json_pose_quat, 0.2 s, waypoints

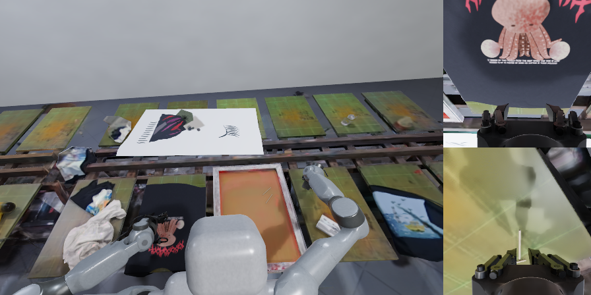R 652 -621 30, 42 -32 -85, 63 78 1, 21. L 449 283 149, 71 -2 -71, 2 100 0, 63. Camera -114 -34 1176, 70 -3 -71, -7 -100 -3
{"right": {"position": [0.652, -0.621, 0.030], "rotation": [0.262, 0.322, 0.906, -0.085], "gripper": 0.021}, "left": {"position": [0.449, 0.283, 0.149], "rotation": [0.382, 0.009, 0.924, -0.005], "gripper": 0.063}}

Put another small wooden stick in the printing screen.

{"right": {"position": [0.659, -0.629, 0.016], "rotation": [0.261, 0.322, 0.906, -0.088], "gripper": 0.022}, "left": {"position": [0.448, 0.283, 0.148], "rotation": [0.382, 0.012, 0.924, -0.004], "gripper": 0.064}}
